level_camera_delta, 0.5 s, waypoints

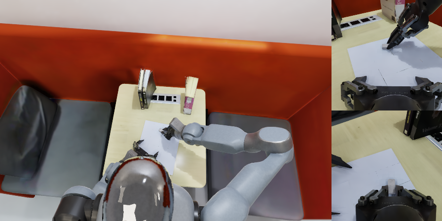R 3 1206 453, -47 81 34, 57 -1 82, 16. L -58 1217 371, 48 62 62, 79 1 -62, 103. Camera 1220, 2 90 44, 100 -2 0

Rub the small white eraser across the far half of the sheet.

R567502487499500499485 L495512494497500502500
